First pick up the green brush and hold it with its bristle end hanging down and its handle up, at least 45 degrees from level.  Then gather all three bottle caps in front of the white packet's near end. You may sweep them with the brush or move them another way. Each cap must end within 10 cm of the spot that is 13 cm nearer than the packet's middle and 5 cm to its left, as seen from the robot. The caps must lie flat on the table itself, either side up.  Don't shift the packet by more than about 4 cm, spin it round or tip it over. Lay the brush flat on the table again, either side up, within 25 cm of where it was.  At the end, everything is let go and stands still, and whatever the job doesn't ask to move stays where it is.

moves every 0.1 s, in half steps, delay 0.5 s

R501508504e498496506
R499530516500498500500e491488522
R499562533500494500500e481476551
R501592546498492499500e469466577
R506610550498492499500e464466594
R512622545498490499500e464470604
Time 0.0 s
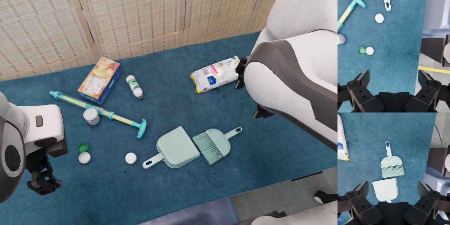C561 R549634331499600503533503406085e588552218 L432636289503600501534500406085e469552176

R515632534500490500500e464478610
R521634523500490500500e465486613
R522626511500490500500e469496608
R525610501500492500500e474504599
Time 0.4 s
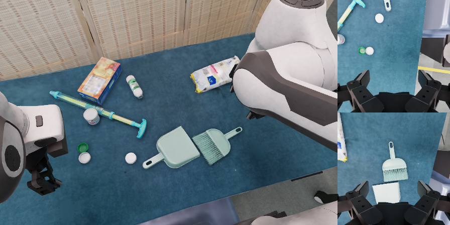C561 R549648337499600502537502407085e585548228 L432636289503600501534500406085e469552176

R520590495501492498500e480508584
R517568492501494498500e486508563
R510538495e491506537
R504514499e496502513
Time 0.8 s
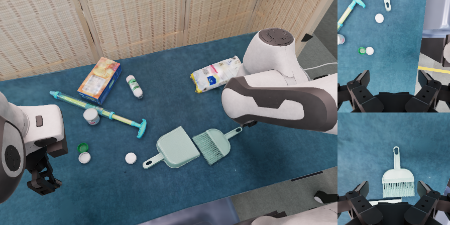C561 R553676342499600500544500410085e577544250 L432636289503600501534500406085e469552176

hold
hold
hold
hold
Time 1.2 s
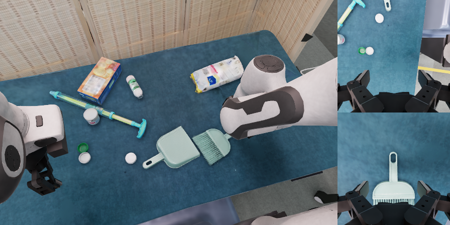C561 R557693341501600500549500413085e573545266 L432636289503600501534500406085e469552176

R500510500500498500460
R500520500500498500460
R500542500500500500462
R498558501500498500471
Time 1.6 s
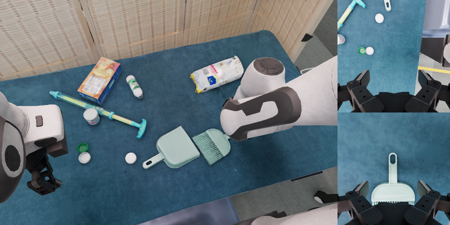C561 R557694341501600500549500413085e573545267 L432636289503600501534500406085e469552176

R497552503500498500479
R497538503500500500488
R499520504
R499518502
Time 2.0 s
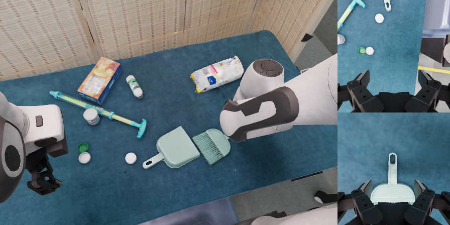C561 R557697341501600500550500413069e572546270 L432636289503600501534500406085e469552176

R499516502
R499514502
R499508502502500501460
R499506502502500501460
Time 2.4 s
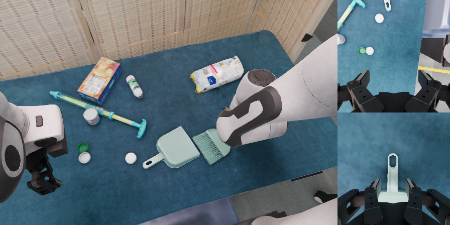C561 R557706341501600500550499413044e570549281 L432636289503600501534500406085e469552176

R500504500500500500460
R501504498500500500468
R500502500500500500476
R500502500500500500480
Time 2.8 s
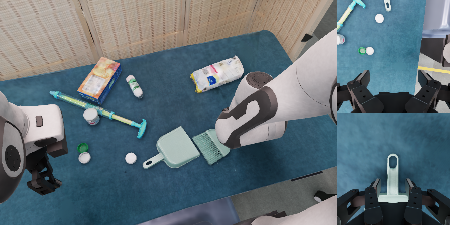C561 R557708341501600500550500413042e569550283 L432636289503600501534500406085e469552176

R500502500500500500480
R500502500500500500480
R500486500
R500470500
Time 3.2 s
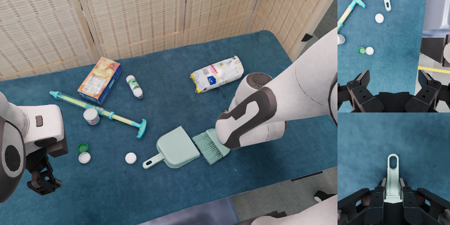C561 R557709341501600500550500413020e569550283 L432636289503600501534500406085e469552176

R501448498506500487490
R503438497514500475490
R503442497521500464490
R506442500522502461490
R509438505524502459490
R505438506524500461490
R502446501521500464490
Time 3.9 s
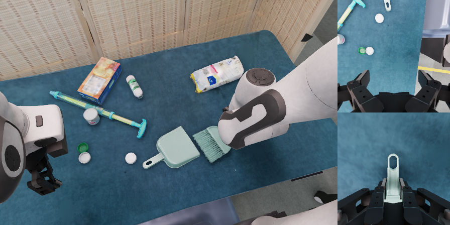C561 R557703342505600503550500414020e570548277 L432636289503600501534500406085e469552176

R506448502521502464490
R503442505523502465490
R503442503523500465490
R505444504523500465490
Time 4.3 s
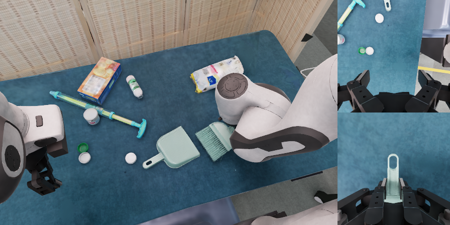C561 R558691342530594518550500414020e573545265 L432636289503600501534500406085e469552176

R503444503522500467490
R503442503522500467490
R503442503523502465490
R501466502514502479490
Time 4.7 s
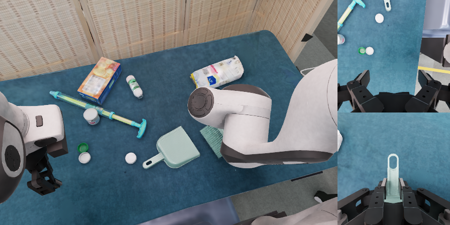C561 R558680342553579530550499414020e572544258 L432636289503600501534500406085e469552176

R497490503504500495490
R505496506
R505492504
R501494502
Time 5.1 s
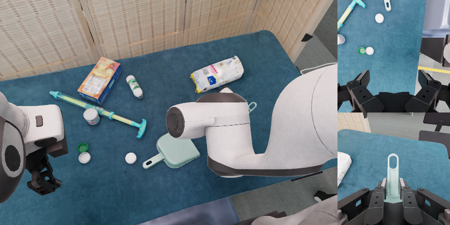C561 R559669342570559541550500414020e570544256 L432636289503600501534500406085e469552176

R502494501
R502496501
hold
hold
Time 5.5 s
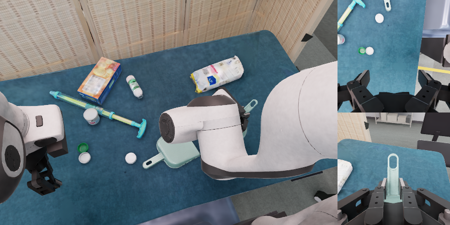C561 R559667342573553542550499413020e568544257 L432636289503600501534500406085e469552176

hold
hold
hold
hold
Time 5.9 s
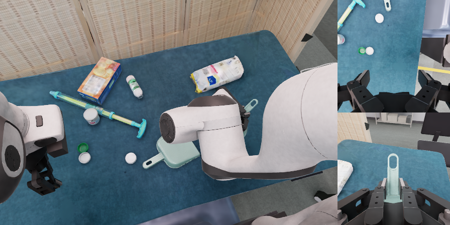C561 R559666342573553542550500414020e568544257 L432636289503600501534500406085e469552176

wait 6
R500510500496500507490
R500522500491500516490
R502538499483500529490
R505542497480500534490
R502544499479500536490
R501544498480500534490
R499544498480500534490
R501546498479500536490
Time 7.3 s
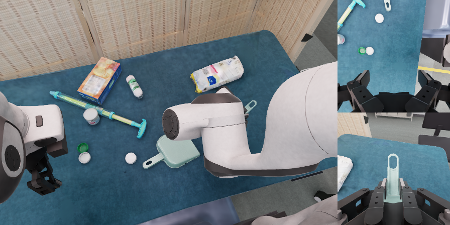C561 R559670342569561540550500413020e570544257 L432636289503600501534500406085e469552176

R501546498479500536490
R501546498481500536490
R496544499481500536490
R496544499479498536490
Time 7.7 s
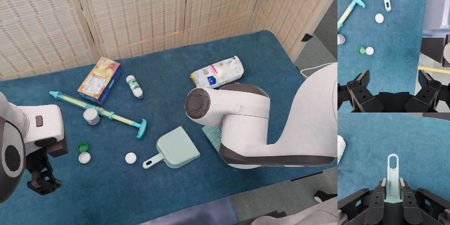C561 R559679342551581529550500413020e573544257 L432636289503600501534500406085e469552176

R496544499479498536490
R494542500481500536490
R492544500486500525490
R493546502491500518490
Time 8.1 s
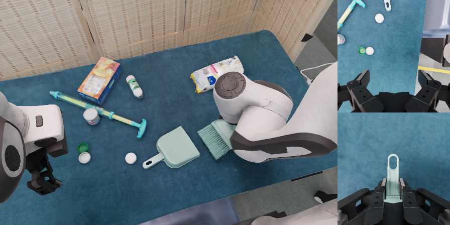C561 R559689342529594516549500413020e575544262 L432636289503600501534500406085e469552176

R494540505498500508490
R497530503
R498518501
R499516502
